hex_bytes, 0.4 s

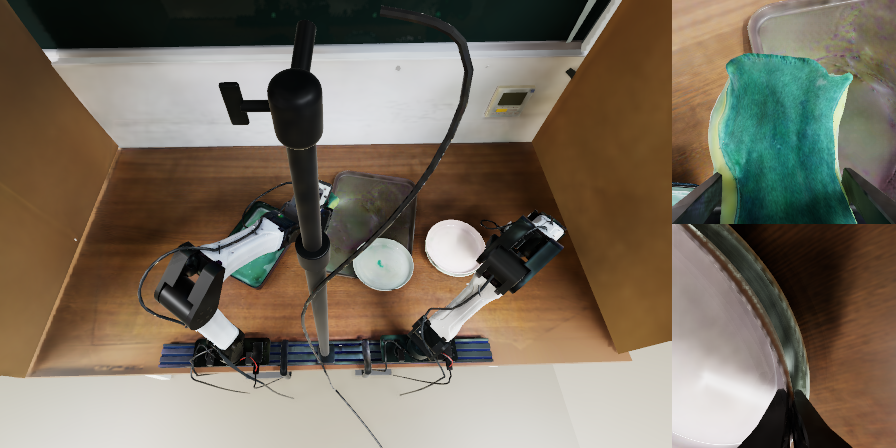R 449 960 430, -29 95 13, 82 32 -47, 3. L -46 842 533, 29 69 66, 92 0 -39, 57. Camera 1000, 0 87 50, 100 0 0

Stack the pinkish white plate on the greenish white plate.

8008097FD7E68147F5FFF800800800800800800709
